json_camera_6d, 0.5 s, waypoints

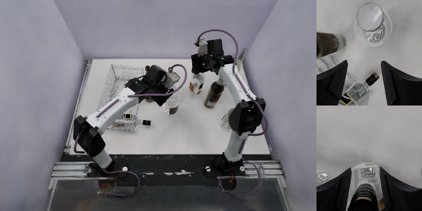R 215 -206 969, -31 -24 92, 91 -35 21, 49. L 15 -48 881, 46 -4 89, 62 72 -30, 61. Camera 961, 0 -49 -87
{"right": {"position": [0.215, -0.206, 0.969], "rotation": [-0.275, -0.906, -0.322, 0.912, -0.352, 0.212], "gripper": 0.049}, "left": {"position": [0.015, -0.048, 0.881], "rotation": [0.632, -0.688, -0.357, 0.622, 0.725, -0.296], "gripper": 0.061}}

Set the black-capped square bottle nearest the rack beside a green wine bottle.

{"right": {"position": [0.225, -0.201, 0.921], "rotation": [-0.270, -0.909, -0.319, 0.915, -0.345, 0.209], "gripper": 0.051}, "left": {"position": [0.041, -0.071, 0.858], "rotation": [0.526, -0.714, -0.462, 0.607, 0.696, -0.384], "gripper": 0.062}}
